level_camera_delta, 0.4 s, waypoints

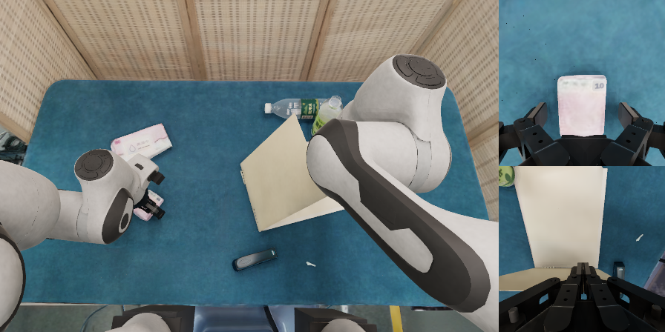R 168 633 231, -15 99 -5, 30 -1 -96, 1. L -281 860 206, 0 100 0, 83 0 -56, 85. Camera 883, 2 93 36, 100 -2 0

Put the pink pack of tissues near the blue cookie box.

R500500500500500500499 L500502500500500500496
